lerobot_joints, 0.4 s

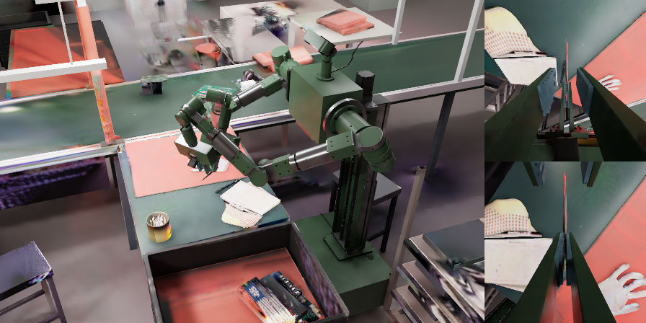R joints 159 -91 -131 -97 48 121 31, 437 -39 126, 31 21 -93, 57 -82 0, 3. L joints -149 -117 120 -65 -41 126 -96, 484 -5 157, -29 -20 -94, 57 -82 -1, 26. Camera 863 1477 1233, -28 -78 -56, -94 34 0
{"right_j1.pos": 159.0, "right_j2.pos": -91.4, "right_j3.pos": -131.0, "right_j4.pos": -96.7, "right_j5.pos": 48.2, "right_j6.pos": 120.6, "right_j7.pos": 31.3, "right_grip.pos": 4, "left_j1.pos": -148.8, "left_j2.pos": -116.9, "left_j3.pos": 119.5, "left_j4.pos": -64.6, "left_j5.pos": -40.8, "left_j6.pos": 126.1, "left_j7.pos": -96.2, "left_grip.pos": 30}

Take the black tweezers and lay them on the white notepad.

{"right_j1.pos": 158.8, "right_j2.pos": -91.5, "right_j3.pos": -131.0, "right_j4.pos": -96.7, "right_j5.pos": 48.3, "right_j6.pos": 120.7, "right_j7.pos": 31.5, "right_grip.pos": 0, "left_j1.pos": -147.0, "left_j2.pos": -116.8, "left_j3.pos": 120.7, "left_j4.pos": -65.9, "left_j5.pos": -40.1, "left_j6.pos": 125.4, "left_j7.pos": -96.3, "left_grip.pos": 30}
